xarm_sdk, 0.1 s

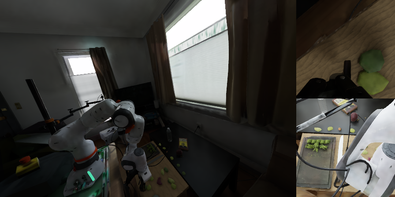R 304 -94 61, -5 5 -100, 60 80 2, 54. Camera 255 -620 885, 37 90 -22, 89 -41 -18
arm.set_servo_cartesian([304.0, -93.9, 60.7, 179.1, -4.0, 143.3])
arm.set_gripper_position(540)

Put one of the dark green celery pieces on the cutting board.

arm.set_servo_cartesian([303.8, -93.3, 57.3, 179.3, -4.5, 143.2])
